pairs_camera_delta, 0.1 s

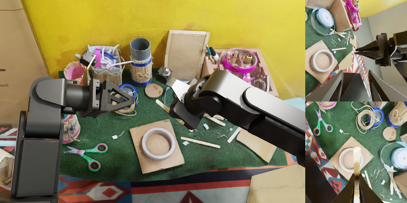R 52 28 648, -44 28 86, 51 -71 49, 7. L -62 2 598, 87 9 48, 48 -21 -85, 42. Camera 738, 6 -54 -84

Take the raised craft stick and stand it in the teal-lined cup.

R: position x=-8 y=-1 z=-11 rotation rx=+1.0 ry=-1.2 rz=+0.0 grip=-7 | L: position x=+17 y=-4 z=+21 rotation rx=-3.2 ry=+1.1 rz=+0.2 grip=-1
